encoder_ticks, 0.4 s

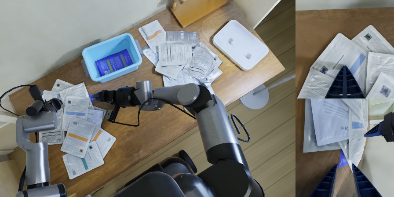R joints -61 -36 95 -60 128 15 21, 509 3 23, 51 70 -50, 29 41 86, 31. L joints -54 23 -29 -49 30 55 67, 590 196 21, 50 -1 -87, -2 -100 0, 0. Camera 191 -97 1009, 18 -11 -98, -53 -85 0
1350,1638,3123,1368,3499,2217,2282,31,1436,2310,1716,1489,2394,2678,2814,0

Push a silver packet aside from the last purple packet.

1349,1636,3123,1365,3499,2213,2283,32,1452,2319,1714,1454,2389,2692,2802,0
